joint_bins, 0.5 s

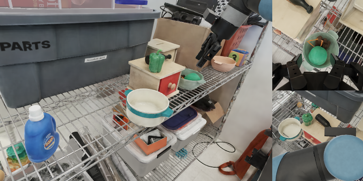R joints -217 -55 97 -141 -72 -71, 665 -237 128, 31 14 -94, 58 -81 7, 62. Camera 360 371 346, 62 -60 -51, -65 -75 9

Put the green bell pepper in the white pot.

129 127 127 133 127 125 186
